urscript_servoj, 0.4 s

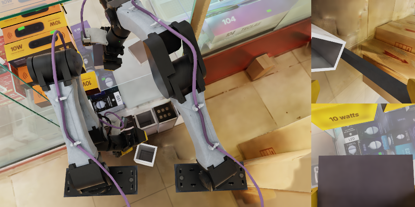R joints 29 143 118 -53 -28 -65, 418 162 497, -7 50 -86, 99 12 -1, 87. L joints 14 151 20 32 48 1, 132 65 323, 7 -75 -66, 25 -62 74, 93. Camera 2 16 1156, 33 -3 -94, -4 -100 2
servoj([0.5130, 2.4883, 2.0590, -0.9296, -0.4899, -1.1299]) # right
rq_move(16) # right
servoj([0.2372, 2.6275, 0.3474, 0.5516, 0.8397, 0.0170]) # left
rq_move(1) # left

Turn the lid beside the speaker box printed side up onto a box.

servoj([0.5027, 2.3063, 1.9388, -0.7990, -0.4543, -1.0016]) # right
rq_move(86) # right
servoj([0.2580, 2.2404, 0.2442, 0.3055, 1.0116, 0.0645]) # left
rq_move(0) # left
